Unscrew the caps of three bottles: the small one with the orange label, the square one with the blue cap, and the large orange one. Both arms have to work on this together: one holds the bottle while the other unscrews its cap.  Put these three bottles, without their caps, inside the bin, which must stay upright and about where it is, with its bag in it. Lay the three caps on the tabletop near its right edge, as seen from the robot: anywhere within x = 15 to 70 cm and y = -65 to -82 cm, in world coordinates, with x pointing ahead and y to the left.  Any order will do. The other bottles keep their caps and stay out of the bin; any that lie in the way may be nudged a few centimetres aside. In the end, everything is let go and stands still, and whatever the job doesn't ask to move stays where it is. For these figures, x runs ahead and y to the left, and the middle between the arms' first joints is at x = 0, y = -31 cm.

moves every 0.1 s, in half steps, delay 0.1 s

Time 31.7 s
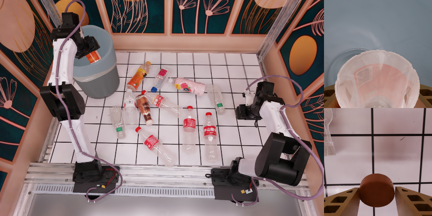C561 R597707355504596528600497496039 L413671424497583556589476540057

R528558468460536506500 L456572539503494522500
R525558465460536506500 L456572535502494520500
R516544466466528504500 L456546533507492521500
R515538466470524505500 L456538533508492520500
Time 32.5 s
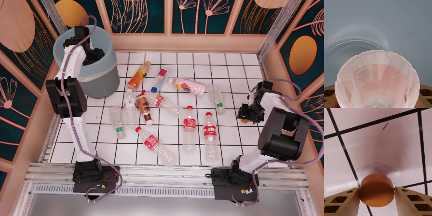C561 R602719355503600509596500471039 L415692425499588547592482536057

R504522467478512503500 L452520519506490519500
R503522470478510503500 L452520515504490520500
R503522470478510505500 L454522512503488518500
R504522472478510505500 L454522512502488518500
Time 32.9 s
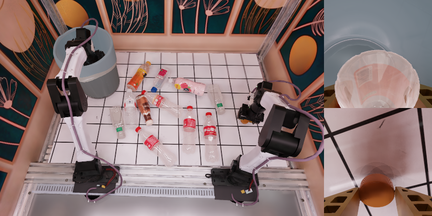C561 R603720355502600508595500468039 L415694425499589546592483535057

R502520472478508505500 L455524510502488518500
R500520473478508505500 L456526507499490517500
R497520471478508505500 L456524506499490517500
R497518470480506504500 L456520507501490516500
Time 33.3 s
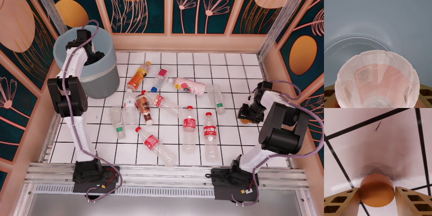C561 R604721356502600506594500465039 L415697425499589545592484535057

R496516468480506504500 L456516507501488516500
R496514468480504504500 L457514509503488516500
R496514468480504504500 L457512509503488516500
R496514468480504504500 L457512509503488516500
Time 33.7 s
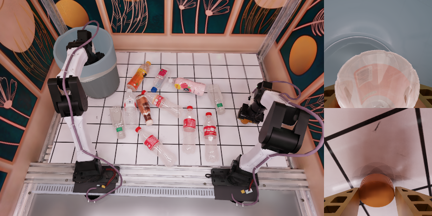C561 R604722356502600506594500465039 L415697425498590544592485535057

R496512468482502503500 L459508511503488516500
R497508471484502503500 L464502511504490513500
R499504477490500501500 L471494509506492511500
R500502485494500500500 L480492508506494506500
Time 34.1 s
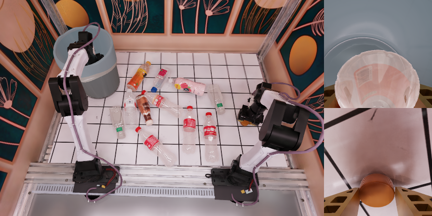C561 R603723353500600499593500463039 L412700425492590544592490537057

R500500492 L487494504503496503500
R499500496 L492492500
L494494500
L496494499
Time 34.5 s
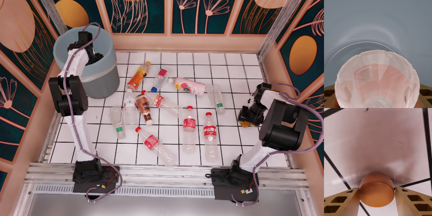C561 R603723352500600497593499463039 L411700426490589545592491538057

L496494499
L500494500
L502494499
L502494499
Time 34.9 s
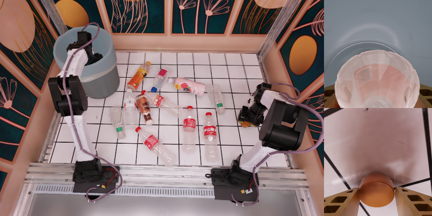C561 R603723352500600497593499463039 L410700426490589545592491539057

L504494501
L503494501
L502494499
L502494499
L503494501
L502494499
L502494499
L502496499
R500500500500500500516 L502496499502500499520
R500500500500500500516 L502496499502500499520
R500500500500500500510 L502496499502500499511
L502496499
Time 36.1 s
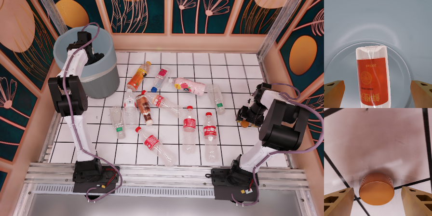C561 R603723352500600497593499463054 L410700426490589545592491539076

L502496499
L502496499
R488474502505504503500 L507466483497504497500
R474446504511508503500 L513434467493508492500
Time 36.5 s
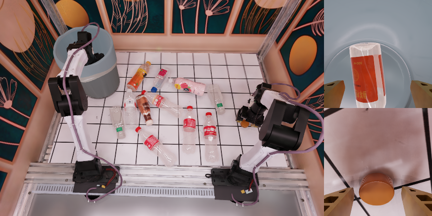C561 R603723352500600497593499463054 L410700426490589544592491539076

R450416501516512510500 L511390463499508496500
R429392499522514516500 L508354466508510500500
R426390513528516514500 L510338463514512504500
R430394530535518512500 L513340460516514503500
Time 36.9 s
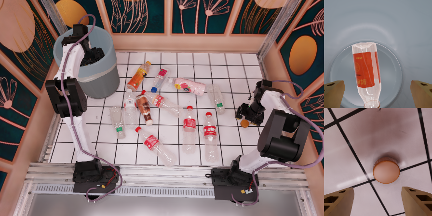C561 R598713351500600505591502459054 L412685424492588547592488537076

R436404543539520511500 L522356457516516503500
R438412549542520512500 L530370455514518504500
R444424547540520513500 L536392455511520503500
R450432547539518511500 L543404457512522505500
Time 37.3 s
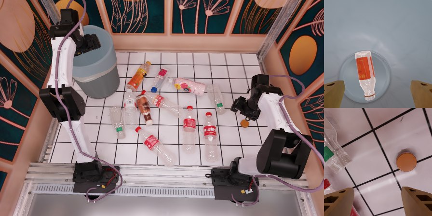C561 R589701355500598521588510454054 L413661421493581559594485531076

R460442546535514510500 L541426462508522504500
R458446547537514510500 L551430463508524506500
R452448547538514509500 L561426466511524507500
R461456542534512508500 L551446469508520506500
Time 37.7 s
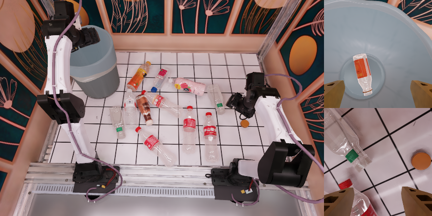C561 R582695358498595532585518451054 L417649417496577564596485524076

R458462538535514510500 L556444472511522507500
R458468538535518510500 L561444475513522508500
R442470541538516513500 L574450477512524511500
R435464546541516518500 L586454479510526512500
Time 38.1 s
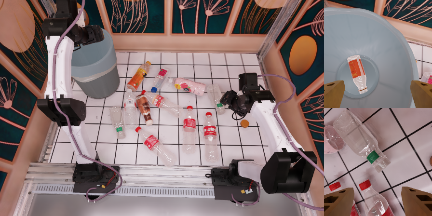C561 R574692361496590543582528450054 L425642414500573568598485515076

R435462548544518520500 L586466481508526512500
R434460550545518522500 L583478482504524513500
R432460551545518524500 L578500482500520515500
R432458551544518526500 L577508484498518515500
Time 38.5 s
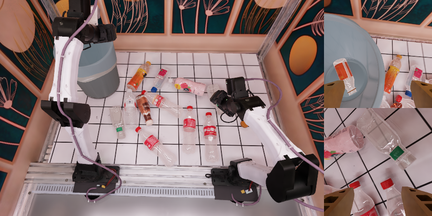C561 R562691364491583556577541451054 L442638412509571570599487500076

R432454551544518528500 L574522487495518516500
R431452549547518529500 L570534490490516516500
R431448549547518529500 L567550494488514516500
R431448547548518531500 L567564500485514517500
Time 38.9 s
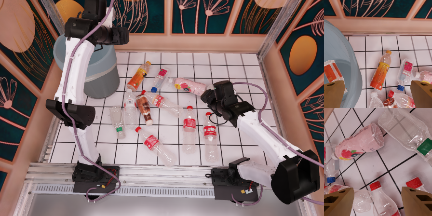C561 R551691366486574566571554454054 L455638409514571569599490491076

R429444547548520531500 L566580509483514518500
R428446546546520534500 L566598515479514519500
R430450543544520532500 L564606518476512518500
R432454542542520533500 L564606516478514517500
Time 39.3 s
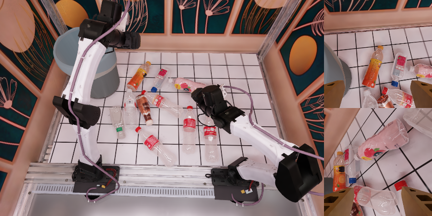C561 R539688369482561577562568461054 L466646410516575564598493483076

R432452538542520535500 L562604516480514517500
R432450536543520537500 L559600515481514514500
R433450534543520537500 L558604517481514514500
R432448532543520537500 L558610519483514514500
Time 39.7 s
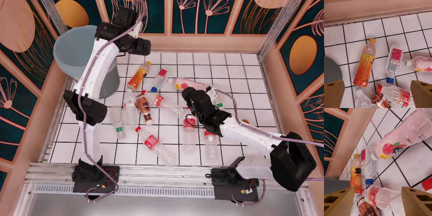C561 R530687372481549585553578467054 L474655410517580557597494478076

R433448527542520539500 L559612521483514512500
R434448525542518539500 L559610521487516511500
R436448522542518539500 L558612524486516509500
R437446520540518542500 L557616522486516509500
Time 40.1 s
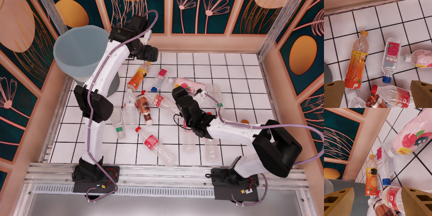C561 R518686374481535592543587476054 L481668412517585550596496474076

R435444518540518542500 L554620519486516509500
R434438517541518544500 L551622515485518507500
R451432517535516539500 L541596510487516506500
R459432515533514538500 L537592510489514506500
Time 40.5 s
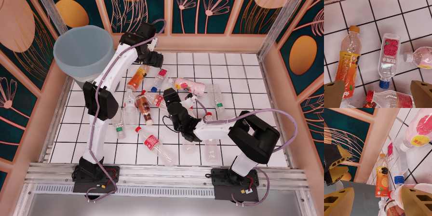C561 R507687375483520596533593486054 L487681414517589543595497470076

R464436513530512535500 L533586506490514507500
R461448510527510531500 L535584506490514507500
R468458506520508525500 L532578502489512506500
R472464505517504520500 L525574499490512507500
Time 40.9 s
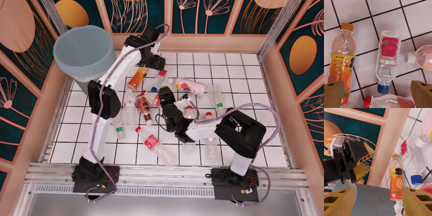C561 R503684376486510598523597493054 L489689415516591539595498468076

R472468505515502514500 L520560498492510507500
R470476505512500511500 L518554497492510507500
R470482503511498507500 L517560495490510507500
R471482503511496507500 L517564493490510509500
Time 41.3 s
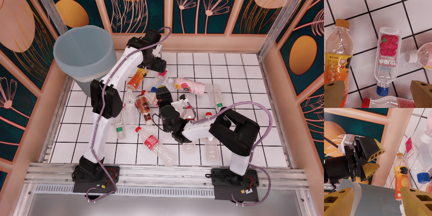C561 R501684376486508599520598495054 L489691415515591538594498467076

R471482503511496507500 L516562491488510510500
R469482501509496508500 L513560489488510510500
R469480501509496508500 L513562489488508510500
R473478502509496508500 L512556490490508509500
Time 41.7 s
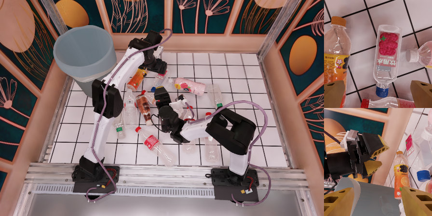C561 R499684376485507599521598496054 L490693414515592537594498466076

R480480502509498508500 L510548491492508507500
R482480502509498508500 L510546491492508507500
R484480501509498508500 L510546491492508507500
R484478501509498508500 L510546493492508507500
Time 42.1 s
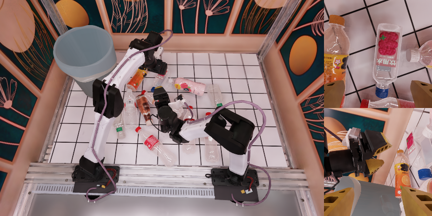C561 R497684376484506599520598497054 L490694414515592536594499466076

R488480502506498506500 L508544493492506507500
R492486500506500505500 L505538494494504506500
R496492501 L501520496495502504500
hold
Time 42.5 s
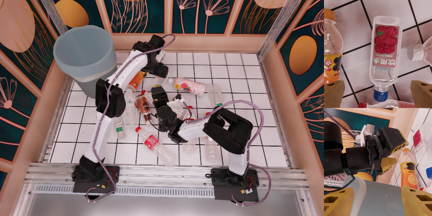C561 R496682376484503599518598500054 L491700413513594532593500463076

L499492503
L499492503
L499492503
L499492503
